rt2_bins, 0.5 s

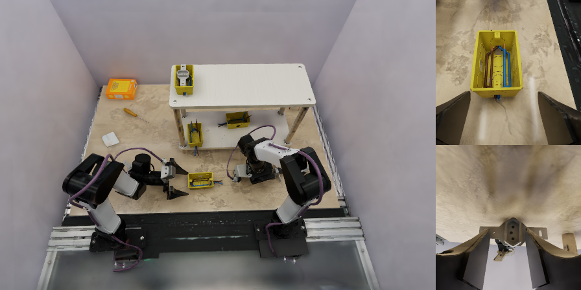R 231 -306 33, 0 -33 -95, 99 12 -4, 46. L 202 56 43, -1 -98 -21, -100 1 3, 86. Camera -166 -26 983, 50 -6 -87, -7 -100 3

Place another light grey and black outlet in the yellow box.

0 127 121 121 128 130 126 120 126 116 119 127 130 126 1
